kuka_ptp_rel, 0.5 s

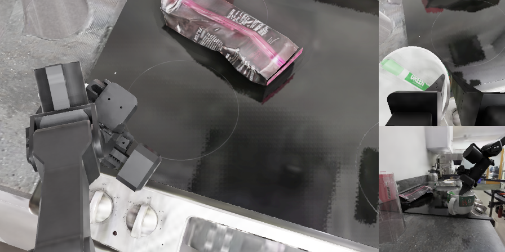R joints 31 123 89 -26 14 46, 463 229 70, 54 4 -84, -26 -94 -21, 9. Camera 153 6 790, 45 14 -88, 30 -95 1

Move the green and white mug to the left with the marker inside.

PTP_REL {A1 0.06, A2 -0.09, A3 0.26, A4 -0.37, A5 0.03, A6 0.06}
GRIP(30.0)
